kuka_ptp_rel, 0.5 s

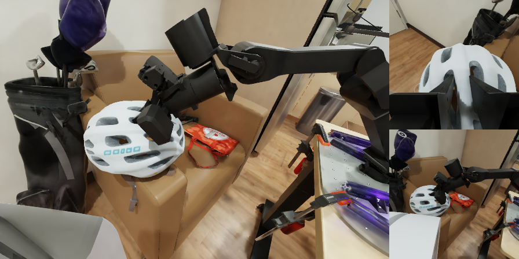R joints 42 143 132 -27 5 -2, 512 438 152, 65 47 -60, 63 -78 7, 18. Camera 249 591 343, 47 -66 -58, -74 -65 14

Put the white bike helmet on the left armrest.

PTP_REL {A1 -0.06, A2 -0.11, A3 -1.46, A4 1.30, A5 -0.17, A6 0.04}
GRIP(0.0)
